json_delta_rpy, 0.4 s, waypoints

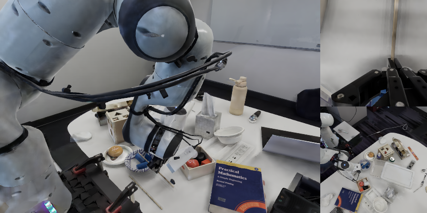R 409 -4 43, -1 29 -96, -100 -2 0, 4. Camera -17 -461 649, 63 64 -44, 70 -71 -2

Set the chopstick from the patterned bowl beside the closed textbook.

{"arm": {"position": {"x": -1.3, "y": -94.4, "z": 18.0}, "rotation": {"roll": -14.2, "pitch": -0.3, "yaw": 0.1}, "grip": 0.00}}
